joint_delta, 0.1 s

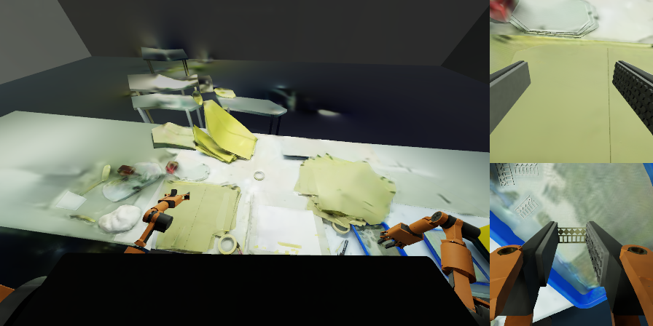R joints 108 -52 -64 -52 23 86 -4, 308 -731 78, 0 -1 -100, -60 -80 1, 27. L joints -81 -89 104 -101 16 45 -19, 559 388 163, 74 0 -67, -1 -100 -1, 73. Torso joints 90. Base. Camera 54 -1 969, 69 1 -73, 1 -100 -1

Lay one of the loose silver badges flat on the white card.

R490494500466502520514496 B500500500
